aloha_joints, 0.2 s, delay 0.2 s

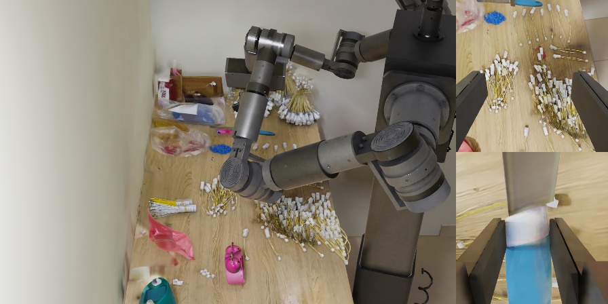R joints 142 -65 -114 -63 47 105 5, 523 -362 90, 2 19 -98, 10 -98 -19, 23. L joints -145 -101 146 -109 -51 100 -11, 411 -40 424, 9 -57 -82, -99 -16 0, 47. Camera 37 1524 1361, 23 -78 -58, -96 -28 0
[-2.526, -1.754, 2.545, -1.899, -0.892, 1.744, -0.185, 0.59, 2.476, -1.131, -1.982, -1.107, 0.813, 1.825, 0.093, 0.29]

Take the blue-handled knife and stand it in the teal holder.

[-2.526, -1.754, 2.545, -1.899, -0.892, 1.744, -0.185, 0.60, 2.471, -1.170, -1.945, -1.152, 0.924, 1.835, 0.441, 0.13]
